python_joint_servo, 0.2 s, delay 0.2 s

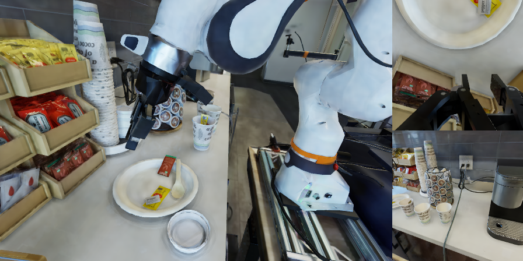R joints 22 -14 -1 -155 7 164 -13, 461 180 171, 34 18 -92, -46 89 1, 34. Camera 282 516 393, 10 -88 -46, -98 -16 9
arm.servo_j([0.383, -0.247, -0.011, -2.703, 0.127, 2.859, -0.226])
arm.gripper.move(0.034)

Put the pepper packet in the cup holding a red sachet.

arm.servo_j([0.379, -0.081, 0.010, -2.618, 0.067, 2.708, -0.175])
